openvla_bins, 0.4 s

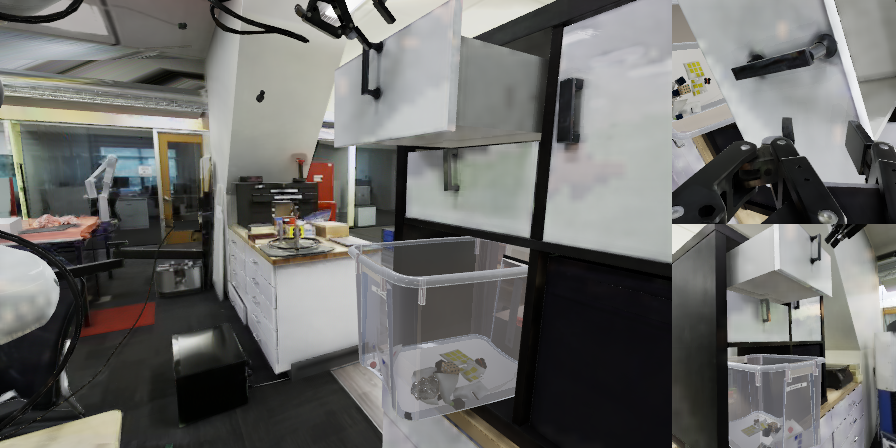R 61 -290 481, 69 53 48, 68 -70 -21, 43. Camera 504, 1 -99 -15

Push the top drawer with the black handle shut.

136 163 137 126 125 122 122
